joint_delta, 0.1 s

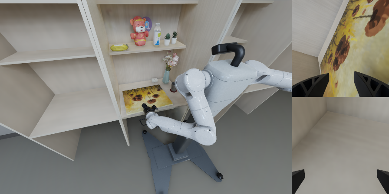R joints 12 29 -36 -111 59 13 23, 358 -413 204, 74 31 -60, 37 -93 -1, 89. L joints 136 -101 -133 -113 49 -38 -18, 239 396 114, 93 5 -35, -29 -44 -85, 42. Camera -359 535 821, 70 -18 -69, -25 -97 0

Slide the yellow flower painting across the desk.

L506499510545581465609501
